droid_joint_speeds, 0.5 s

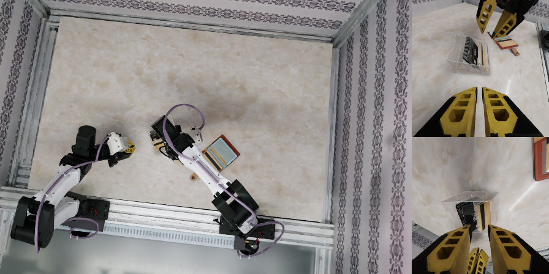R joints 47 104 78 -44 0 115, 274 3 95, 22 25 -94, -89 -35 -30, 25. L joints -7 71 21 0 47 33, 231 142 77, 31 -79 -53, -90 -43 11, 7. Camera 55 -150 1451, 18 2 -98, 11 -99 0

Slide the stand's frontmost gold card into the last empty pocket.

[0.03, 0.03, 0.02, 0.02, 0.01, 0.03, 0.74, 0.00, 0.00, 0.00, 0.00, 0.00, 0.00, 0.93]
